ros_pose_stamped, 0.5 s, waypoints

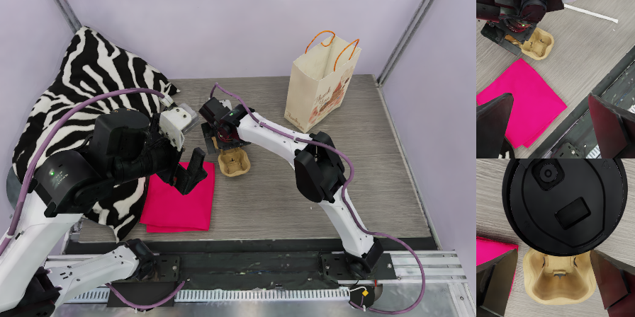R 385 69 75, 47 13 -87, 28 -96 1, 86. L 181 131 343, 57 -59 -58, -71 -70 1, 87. Camera -110 15 856, 50 2 -87, -1 -100 -3
right_pose: {position: {x: 0.3850, y: 0.0686, z: 0.0755}, orientation: {x: -0.958, y: -0.137, z: -0.250, w: 0.030}}
right_gripper: {position: 0.0862}
left_pose: {position: {x: 0.1813, y: 0.1312, z: 0.3434}, orientation: {x: 0.821, y: -0.340, z: 0.421, w: 0.183}}
left_gripper: {position: 0.0866}

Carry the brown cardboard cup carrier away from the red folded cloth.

right_pose: {position: {x: 0.3930, y: 0.0676, z: 0.0480}, orientation: {x: -0.957, y: -0.137, z: -0.255, w: 0.034}}
right_gripper: {position: 0.0871}
left_gripper: {position: 0.0872}
